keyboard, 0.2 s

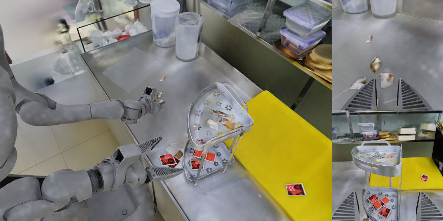R 12 665 359, 78 38 50, 53 3 -85, 119. L -38 944 821, 30 64 70, 92 0 -40, 44. Camera 983, 0 78 63, 100 0 0

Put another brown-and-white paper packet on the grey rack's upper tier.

L> d1 z2
